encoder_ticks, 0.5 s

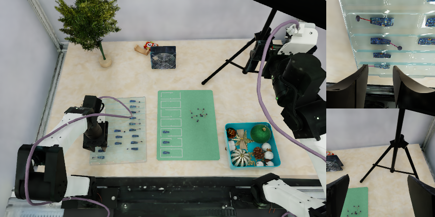R joints 21 56 78 -28 24 4, 315 -265 424, 99 -7 -11, -8 -100 -4, 86. L joints -6 77 41 -48 -3 -8, 186 290 38, 10 3 -99, 5 -100 -3, 39. Camera -155 16 959, 49 2 -87, 0 -100 -2
2281,2688,2937,1734,2324,2097,86,1985,2926,2515,1507,2017,1953,39

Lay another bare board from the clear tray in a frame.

2281,2688,2937,1734,2324,2097,86,1992,2930,2502,1541,2035,1967,39
